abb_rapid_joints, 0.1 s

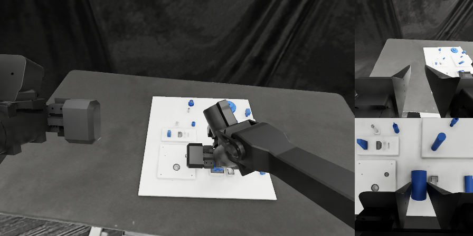R joints 27 112 79 -38 8 23, 396 -73 50, 35 2 -94, 6 -100 0, 30. L joints 0 69 73 -44 0 -1, 351 249 283, 77 0 -63, 1 -100 1, 30. Camera 143 35 547, 62 3 -78, 8 -100 2
T_ROB_R: MoveAbsJ [27.1,111.7,78.9,-38.2,8.2,22.6], vmax, fine, tool0;
T_ROB_R: g_MoveTo 30.3;
T_ROB_L: MoveAbsJ [0.1,68.8,73.0,-43.5,0.2,-0.8], vmax, fine, tool0;
T_ROB_L: g_MoveTo 30.3;

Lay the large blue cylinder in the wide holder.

T_ROB_R: MoveAbsJ [26.9,112.0,78.4,-37.5,7.7,22.4], vmax, fine, tool0;
T_ROB_R: g_MoveTo 24.2;
T_ROB_L: g_MoveTo 29.7;
